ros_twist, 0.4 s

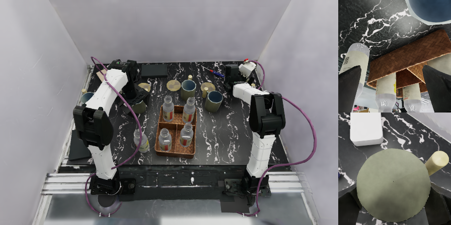R 555 -357 86, 63 -67 -39, -72 -69 1, 79. L 332 199 144, -2 0 -100, 76 -65 -2, 90. Camera -98 44 853, 50 1 -86, 1 -100 -1

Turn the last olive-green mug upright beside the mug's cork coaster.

right_twist: {linear: {x: -0.008, y: -0.001, z: 0.080}, angular: {x: 0.00, y: 0.08, z: 0.04}}
right_gripper: {position: 0.038}
left_twist: {linear: {x: 0.000, y: 0.000, z: 0.000}, angular: {x: 0.00, y: 0.00, z: 0.00}}
left_gripper: {position: 0.091}
